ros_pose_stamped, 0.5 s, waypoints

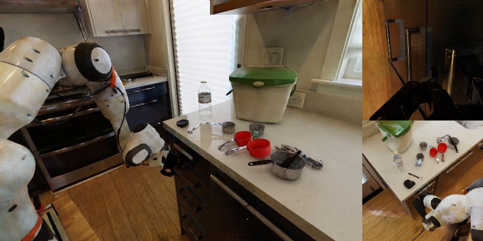R 577 71 -231, 42 -16 -89, 86 -23 45, 34. Camera 85 -458 386, 65 64 -41, 67 -73 -8
pose: {position: {x: 0.5767, y: 0.0706, z: -0.2311}, orientation: {x: 0.774, y: 0.590, z: 0.124, w: 0.195}}
gripper: {position: 0.0340}

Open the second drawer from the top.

pose: {position: {x: 0.5756, y: 0.0710, z: -0.2288}, orientation: {x: 0.773, y: 0.589, z: 0.126, w: 0.198}}
gripper: {position: 0.0338}
